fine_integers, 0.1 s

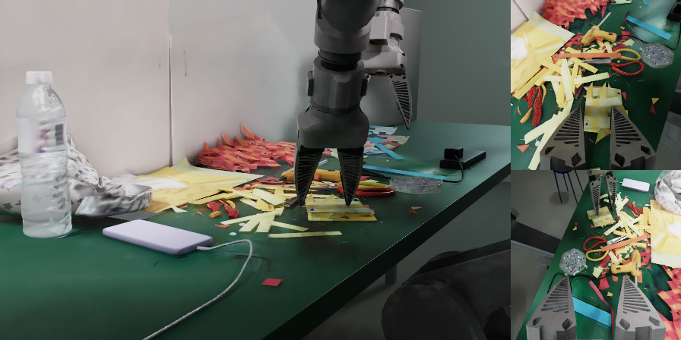R 426 -108 119, -10 36 -93, 97 25 0, 119. L 384 203 30, 25 -37 -90, -82 -57 0, 66. Camera -28 1022 239, 55 -82 -18, -83 -55 0
42570,-10825,11902,-17230,-22285,-3287,11868,38384,20277,3009,25431,-13261,5976,6573

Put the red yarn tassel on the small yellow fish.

42577,-10829,11906,-17240,-22279,-3293,11989,38356,19961,3814,25351,-13243,6015,6674
